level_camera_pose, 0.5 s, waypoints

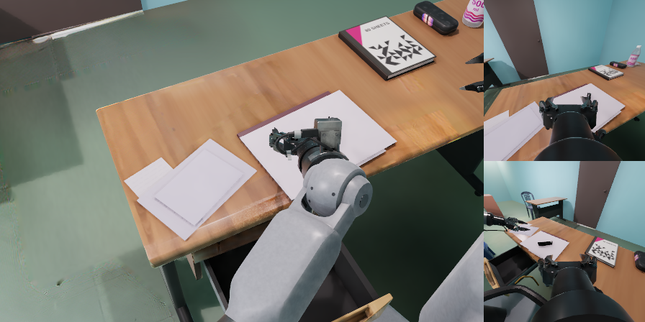R 492 650 750, -74 58 35, 41 -3 91, 88. L 116 710 646, -10 48 87, 99 4 9, 88. Camera 846, 0 79 62, 100 0 0
R623663437426558535541497591088 L529678411490548587599504509088

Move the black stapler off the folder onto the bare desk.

L552696429524563574595501468088
